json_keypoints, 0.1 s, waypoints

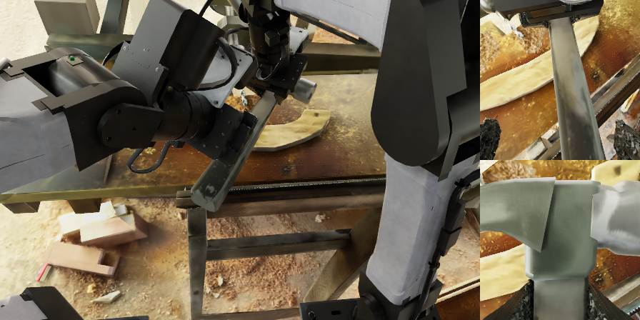R 376 -108 131, 19 -16 -97, -51 -86 4, 33. L 256 -12 202, 55 -43 -72, -64 -77 -3, 80. Camera -68 3 569, 57 -7 -82, -8 -100 3
{"right": {"points": [353.6, -88.5, 246.8, 389.4, -84.9, 129.4, 362.6, -130.2, 131.6]}, "left": {"points": [190.3, 39.5, 288.0, 223.8, -50.4, 200.3, 287.9, 25.9, 203.3]}}

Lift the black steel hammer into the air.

{"right": {"points": [359.2, -79.4, 259.8, 393.9, -98.1, 145.9, 382.4, -115.0, 147.1]}, "left": {"points": [187.2, 41.5, 296.8, 230.3, -48.9, 213.8, 290.0, 31.7, 217.8]}}
